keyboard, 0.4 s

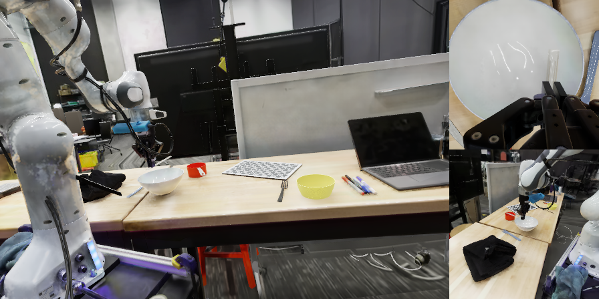R -318 250 974, 0 100 1, -95 0 30, 7. Camera 367, -3 23 97, 99 12 0

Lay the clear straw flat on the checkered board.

> d45 w13 e7 x7
